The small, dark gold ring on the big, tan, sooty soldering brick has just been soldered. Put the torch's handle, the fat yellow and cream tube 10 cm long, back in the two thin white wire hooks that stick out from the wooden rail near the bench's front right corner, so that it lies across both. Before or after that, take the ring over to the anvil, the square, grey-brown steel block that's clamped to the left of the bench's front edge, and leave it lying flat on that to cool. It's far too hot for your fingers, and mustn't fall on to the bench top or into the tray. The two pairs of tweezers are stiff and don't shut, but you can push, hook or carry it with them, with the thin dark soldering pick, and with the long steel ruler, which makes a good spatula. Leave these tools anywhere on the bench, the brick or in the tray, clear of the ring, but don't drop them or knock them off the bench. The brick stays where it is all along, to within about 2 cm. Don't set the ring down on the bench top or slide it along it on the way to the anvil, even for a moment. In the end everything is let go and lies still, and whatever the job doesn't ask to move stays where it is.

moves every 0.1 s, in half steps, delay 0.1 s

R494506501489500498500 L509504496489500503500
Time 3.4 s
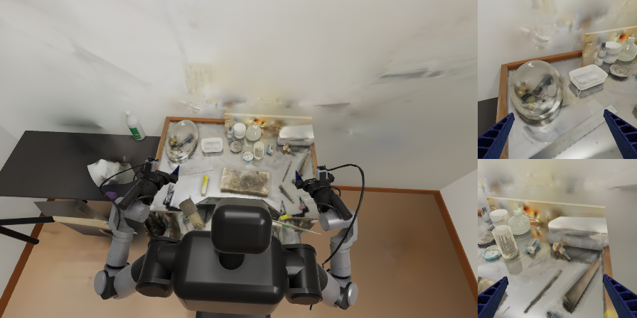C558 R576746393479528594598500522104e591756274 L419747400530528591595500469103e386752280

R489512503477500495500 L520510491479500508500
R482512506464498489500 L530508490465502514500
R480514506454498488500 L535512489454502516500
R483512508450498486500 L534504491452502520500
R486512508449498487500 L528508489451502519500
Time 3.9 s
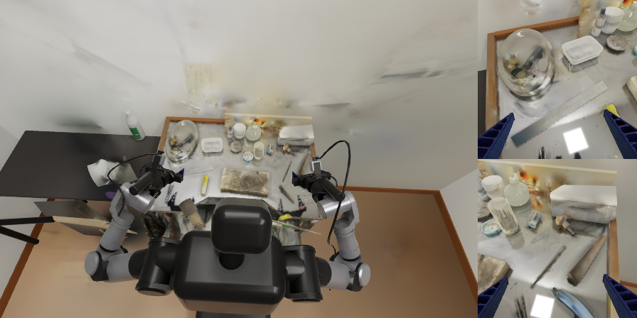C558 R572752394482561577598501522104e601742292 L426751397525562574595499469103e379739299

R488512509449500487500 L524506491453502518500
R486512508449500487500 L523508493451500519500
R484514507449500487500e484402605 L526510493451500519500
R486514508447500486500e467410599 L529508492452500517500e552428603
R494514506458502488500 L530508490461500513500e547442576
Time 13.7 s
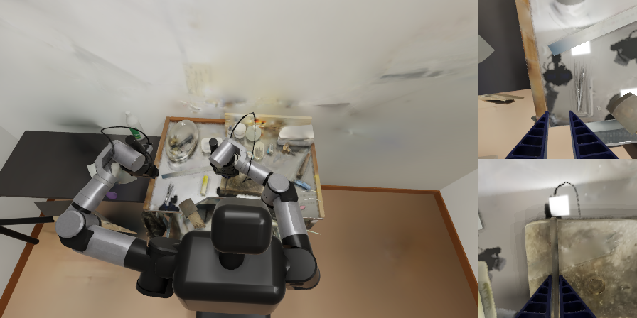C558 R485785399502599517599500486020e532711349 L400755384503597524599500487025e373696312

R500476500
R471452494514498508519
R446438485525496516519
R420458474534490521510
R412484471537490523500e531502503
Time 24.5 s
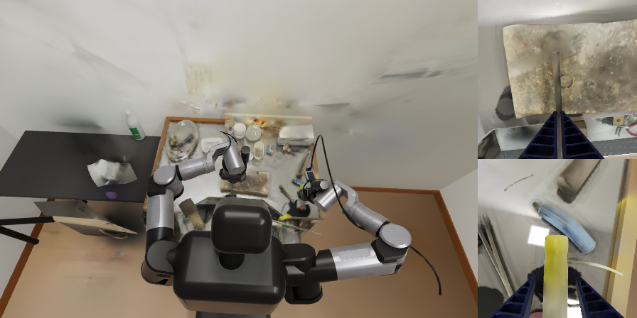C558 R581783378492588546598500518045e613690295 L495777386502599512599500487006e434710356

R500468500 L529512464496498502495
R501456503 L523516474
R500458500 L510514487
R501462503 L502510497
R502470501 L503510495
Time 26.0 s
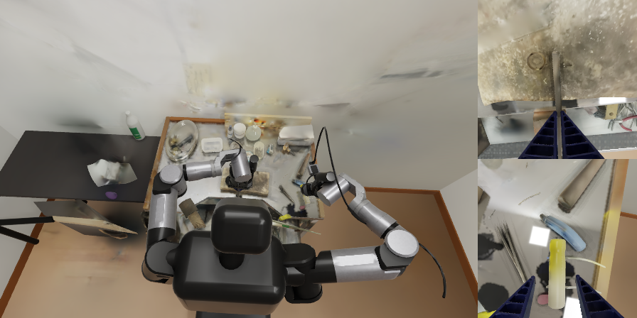C558 R580768378491588546598500518045e612684292 L500781380501599511599501488006e438708356

hold
hold
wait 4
L503502511
L504504524501500498495
L507506526504500498495
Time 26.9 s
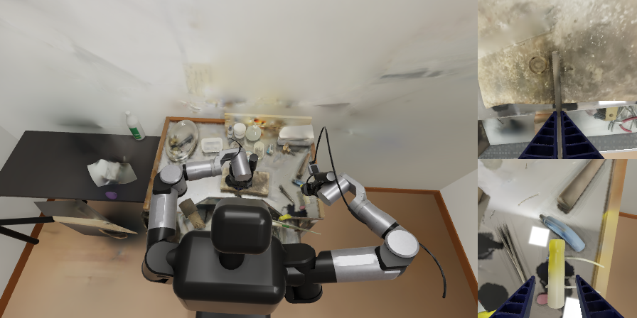C558 R581768378492588546598500518045e612684292 L500781382501599511599500489006e439708356

L508508521506500499495
L508508514
L504506512502502501495
L503508511504502500495
L505510508506502499495
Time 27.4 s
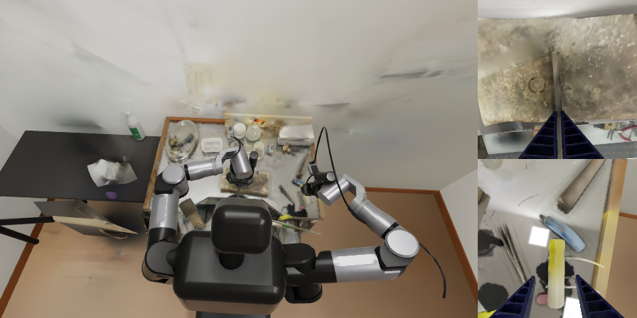C558 R581768378492588546598500518045e612684292 L501782388502599515599500489006e440708356

L504512505506502499495
L501510503
L500508500
L500506500
hold
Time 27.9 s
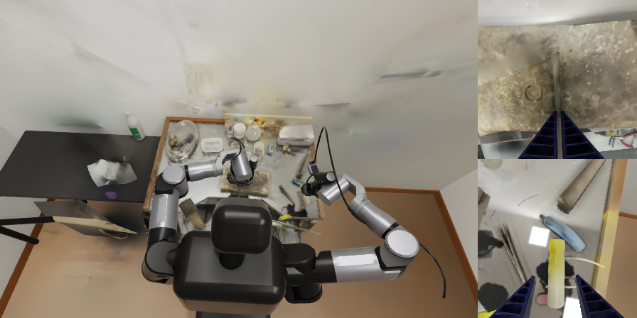C558 R581768378492588546598500518045e612684292 L502784389503598517599500488006e440709356

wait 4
L500500500500500500514
L500500500500500500507
hold
hold
hold
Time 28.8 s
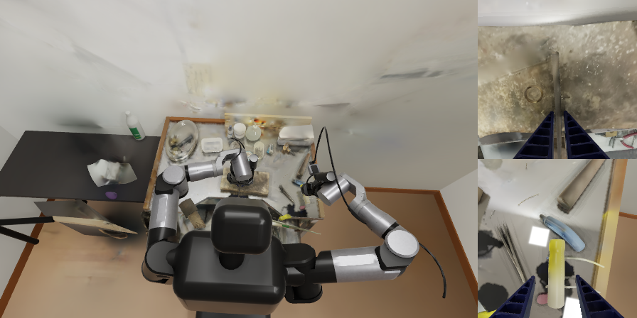C558 R581768378492588546598500518045e612684292 L502784389503598518599500488013e440709356

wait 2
L498504499
L498504499
hold
L498502499
L498502499499500502487
L498500499499500502487
L498500499499500502495
L497502501500500500495
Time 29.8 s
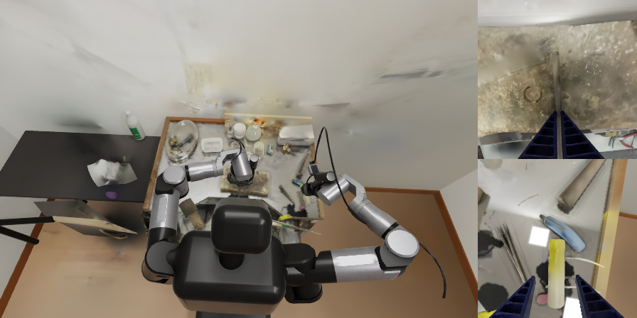C558 R581768378492588546598500518045e612684292 L502784389502598517599500488006e440709356

L497502501500500500495
hold
L498500499
hold
hold
L500500500
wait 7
L498496492497500501495
L498490485494502501495
L494488472493502500495
L492488467491502499495
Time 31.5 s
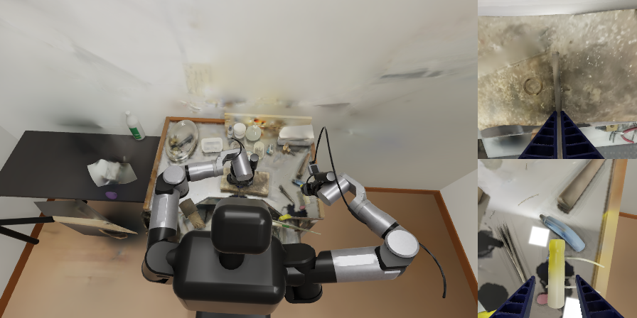C558 R581768378492588546598500518045e612684292 L501783385502599513599500487006e440709356

L490496475493502500495
L488502485
L484502495
L483500501
L478498505
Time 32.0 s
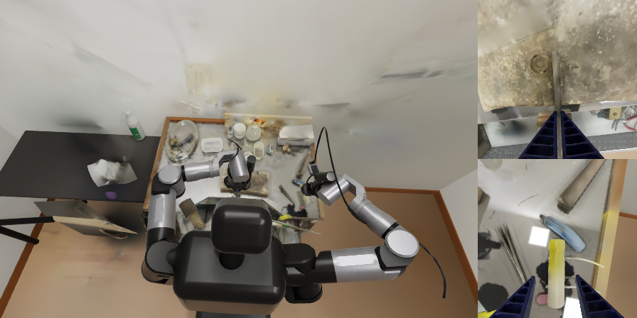C558 R581768378492588546598500518045e612684292 L497784381501600510599500486006e435709356

L475498506
L468498506
L464498506
L462498507
L462498507
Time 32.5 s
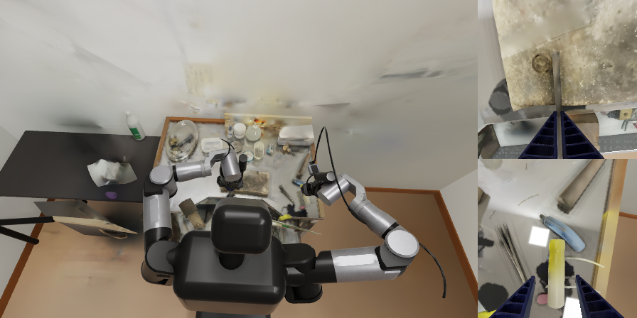C558 R581768378492588546598500518045e612684292 L487784382501600510599501486006e428709355

L471496505
L481496505
L493496503
hold
L503498502
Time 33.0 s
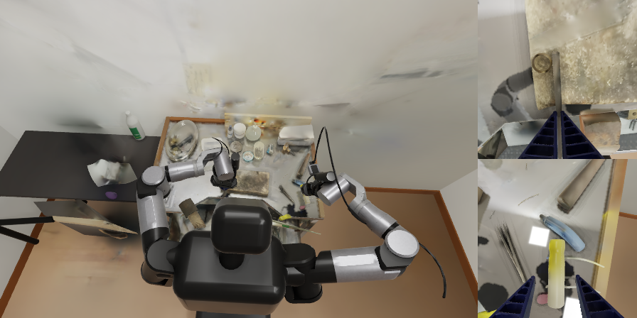C558 R581768378492588546598500518045e612684292 L482784383501600510599500486006e422708355

L503498502
L503498502
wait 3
L497498501
L494500501
L494500501
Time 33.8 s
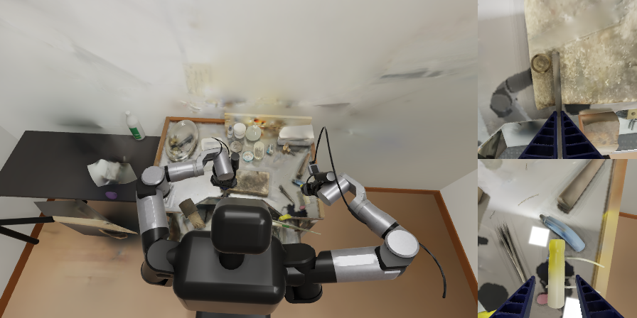C558 R581768378492588546598500518045e612684292 L482783383502599510599500486006e422708355

L493500500
L493500500
L493502500
hold
hold
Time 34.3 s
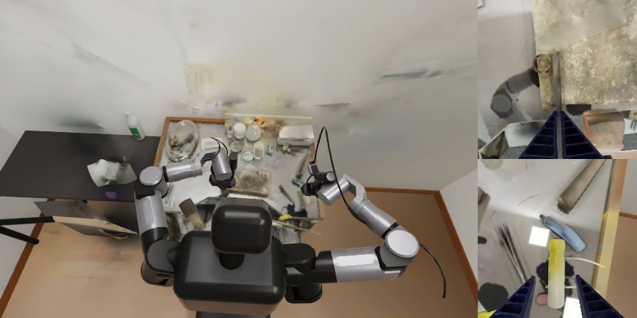C558 R581768378492588546598500518045e612684292 L481783383502599510599500486006e420708354

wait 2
L506496499
L508492498
L493482500501516498495
L473478502501534498495
L457482509501550498495
L451490510501562498495
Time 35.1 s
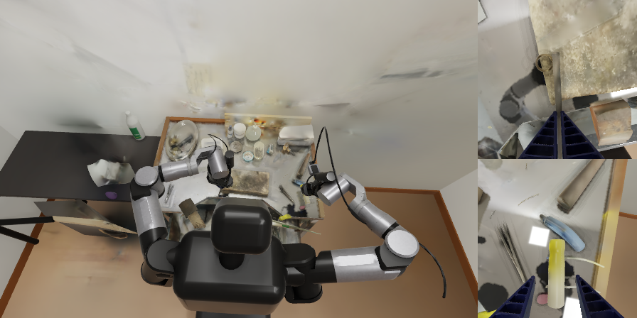C558 R581768378492588546598500518045e612684292 L476780384505599510592499462006e415706353

L450494516502562497495
L452498520502562497495
L456500525501564498495
L459502529501562498495
L463502533502562497495e488516493
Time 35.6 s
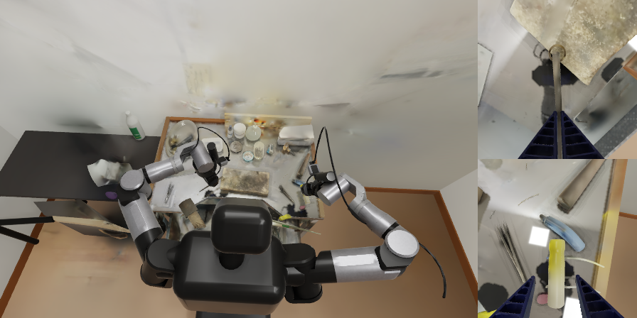C558 R581768378492588546598500518045e612684292 L465779389512599507557499418006e406706349

L466504535501562498495e495520497
L472510537501560498495
L482512536501562498495
L487518532501552498495
L493522526499540497495
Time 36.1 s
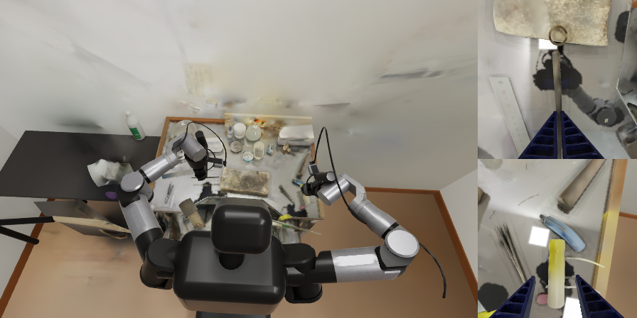C558 R581768378492588546598500518045e612684292 L458782399516599500495501400006e407709349

L499522513498520499495
L503520502
L506516499
L504514498
L501510498
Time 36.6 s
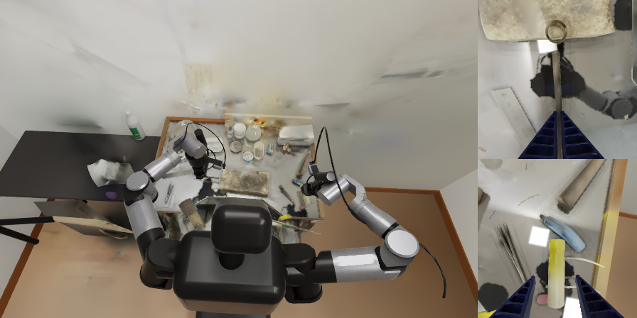C558 R581768378492588546598500518045e612684292 L458785400517599498486500401006e409711350

L501506498
hold
hold
L509502496
L517500496
L515498498
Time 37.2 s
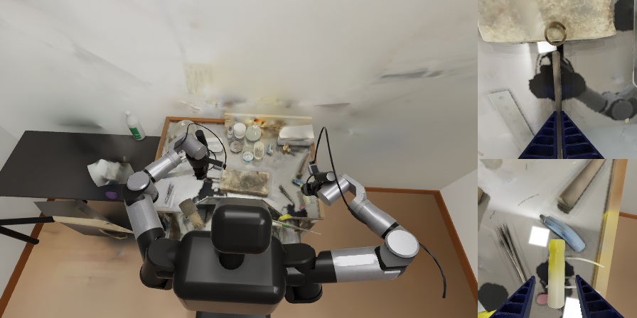C558 R581768378492588546598500518045e612684292 L459786400516599497486500401006e410712350

L512496500
L506494499
L503492499
L500490500
L500488500
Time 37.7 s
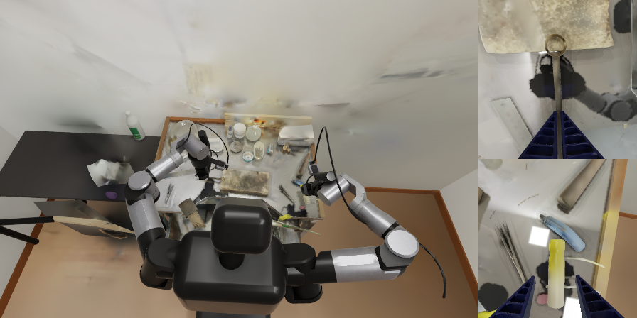C558 R581768378492588546598500518045e612684292 L461785400516599497486500401006e411712351

L503488499
L504488500
L508488498
L513488498
L518490497
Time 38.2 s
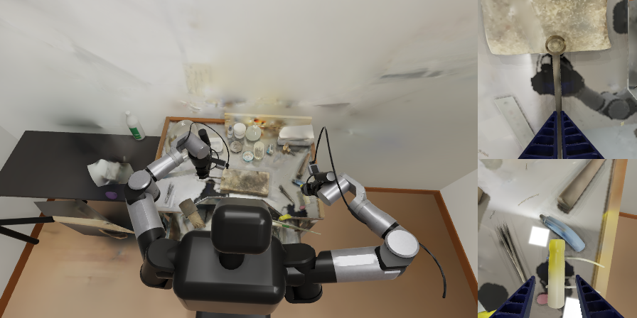C558 R581768378492588546598500518045e612684292 L462783400516599498486500401006e412711351

L519492495
L518494497
L521494497
L518492497
L513492498
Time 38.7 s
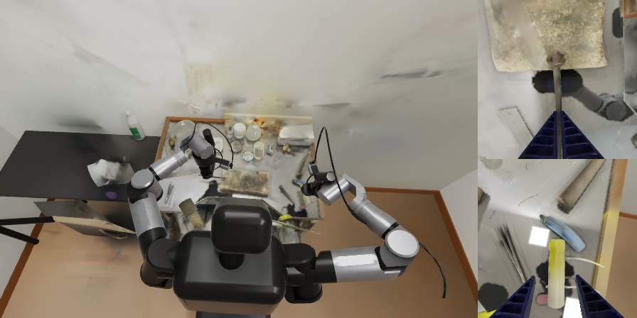C558 R581768378492588546598500518045e612684292 L467782399517599498486500401006e414710352

L507496500
L504492498500500496495
L503488499498500492495
L499484502498500487495
L496484502498500485495
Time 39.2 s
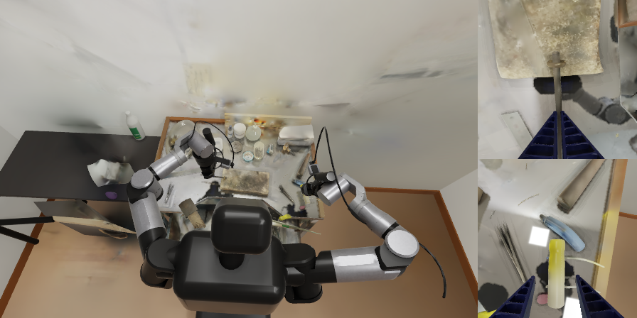C558 R581768378492588546598500518045e612684292 L469780399522597497485500401006e413710352

L494490501498498492495
hold
hold
hold
L494498491
L486498482
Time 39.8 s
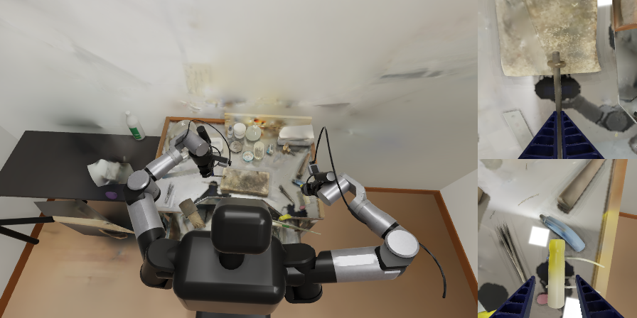C558 R581768378492588546598500518045e612684292 L468778399526597496486500401006e410710351

L473500464
L465500450
L464500445
L466502441499502497495
L466504441
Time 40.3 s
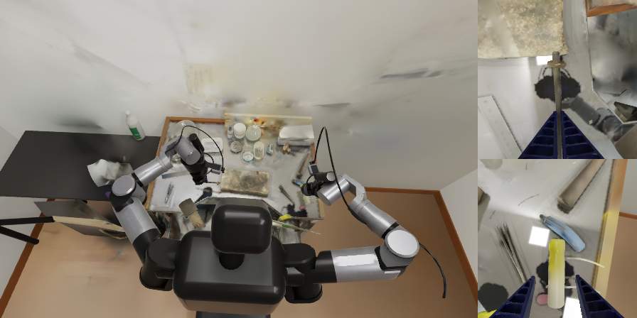C558 R581768378492588546598500518045e612684292 L460778388526597496486500401006e398709344

L463504442
L465504443
L464506445501502498495e452500452
L464508445e453498450
L461510445
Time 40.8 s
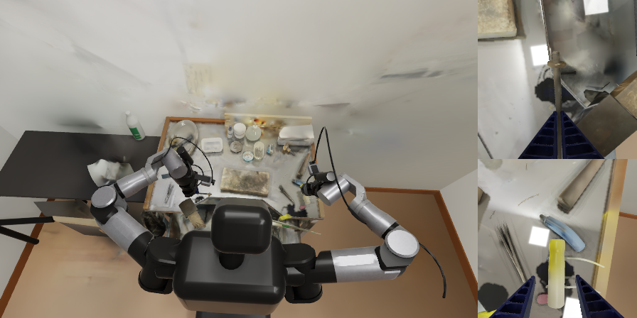C558 R581768378492588546598500518045e612684292 L450779374527596496486500401006e385707333

L460510447499500497495
L457512448
L454514460
L455516470
L449516487
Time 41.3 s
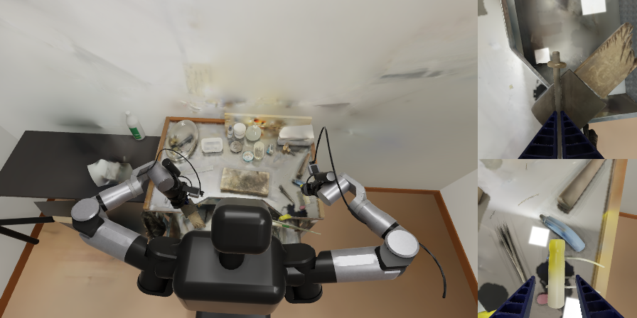C558 R581768378492588546598500518045e612684292 L439782362528596496486501401006e376702320

L446516500
L454506506502498513495
L462496505502498527495
L480488502503502533495e513520529
L490484501504502535495e520526540
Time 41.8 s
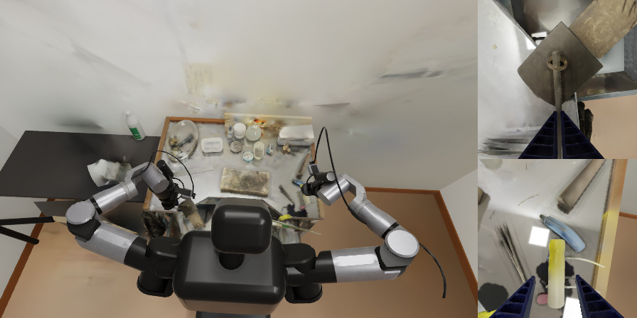C558 R581768378492588546598500518045e612684292 L425784362512599498487499401006e375700318

L492482502505502529495
L483486504504504524495
L477494502502502513495
L480498502
L478500501
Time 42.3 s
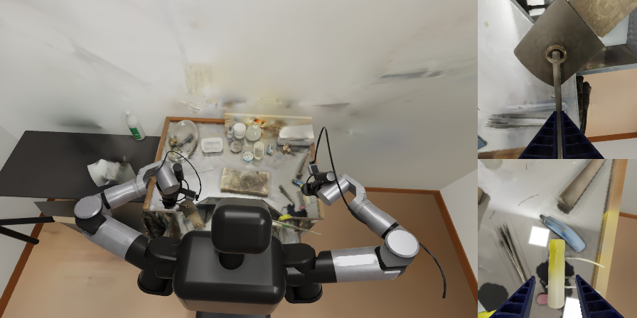C558 R581768378492588546598500518045e612684292 L422781363495600501486500401006e378702323

L485500502
L487500502
L486498500
L485498502
L486498503
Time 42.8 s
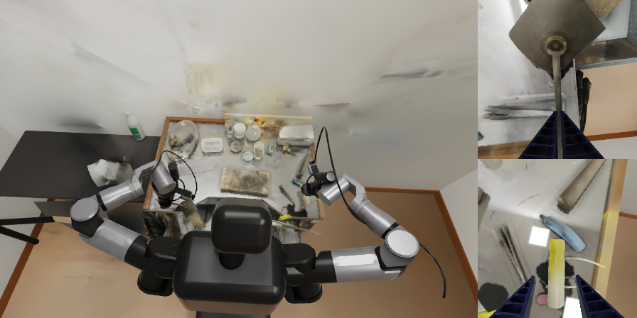C558 R581768378492588546598500518045e612684292 L417781363495600501486500401006e376700320

L490500501
L496500500
hold
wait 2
L517486515499500494495
L532472532499500490495
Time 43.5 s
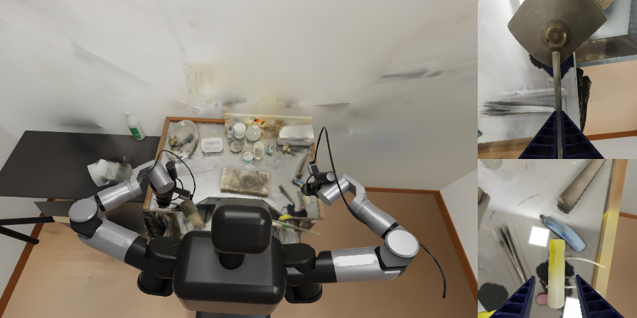C558 R581768378492588546598500518045e612684292 L417780364496600499486499401006e377701322

L558478558501500484495
L575490573498500480495
L582506577497500479495
L581518578498500480495
L574540570497500489495
